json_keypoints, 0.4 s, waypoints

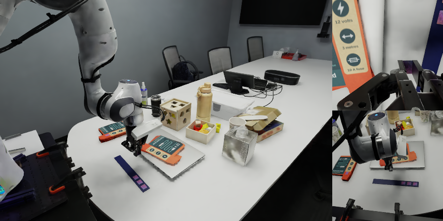R 474 -18 65, 2 1 -100, -100 -8 -3, 18. Camera 123 -661 629, 57 69 -44, 77 -64 -2
{"arm": {"points": [471.2, -19.4, 184.8, 493.0, -16.5, 65.4, 455.4, -19.6, 64.4]}}

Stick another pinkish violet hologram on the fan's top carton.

{"arm": {"points": [545.5, 26.0, 191.0, 558.5, 27.7, 71.3, 538.9, 23.7, 70.8]}}
